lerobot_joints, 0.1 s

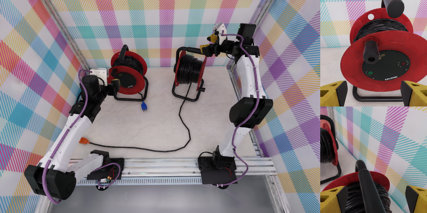R joints -7 111 120 -35 -52 -31, 523 -235 386, 65 71 -27, 76 -63 16, 65. L joints -11 60 54 -16 -5 -2, 361 256 295, 92 -8 -37, -8 -100 0, 59. Camera -124 -1 858, 50 0 -86, -1 -100 -1
{"right_j1.pos": -7.1, "right_j2.pos": 111.1, "right_j3.pos": 120.1, "right_j4.pos": -35.3, "right_j5.pos": -52.2, "right_j6.pos": -30.8, "right_grip.pos": 69, "left_j1.pos": -10.5, "left_j2.pos": 59.9, "left_j3.pos": 54.2, "left_j4.pos": -15.8, "left_j5.pos": -5.1, "left_j6.pos": -2.3, "left_grip.pos": 63}

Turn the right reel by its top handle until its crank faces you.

{"right_j1.pos": -7.1, "right_j2.pos": 111.6, "right_j3.pos": 119.5, "right_j4.pos": -35.9, "right_j5.pos": -52.3, "right_j6.pos": -30.3, "right_grip.pos": 68, "left_j1.pos": -10.5, "left_j2.pos": 59.9, "left_j3.pos": 54.2, "left_j4.pos": -15.8, "left_j5.pos": -5.1, "left_j6.pos": -2.3, "left_grip.pos": 64}
